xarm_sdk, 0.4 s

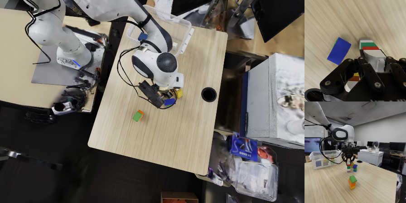R 550 -223 86, 0 -1 -100, -75 66 0, 32. Camera 531 -458 876, -3 22 -98, 99 12 0
arm.set_servo_cartesian([550.3, -223.1, 85.6, -179.9, -0.3, -131.4])
arm.set_gripper_position(312)

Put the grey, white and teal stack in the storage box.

arm.set_servo_cartesian([552.2, -206.3, 124.7, -180.0, -0.3, -135.5])
arm.set_gripper_position(0)
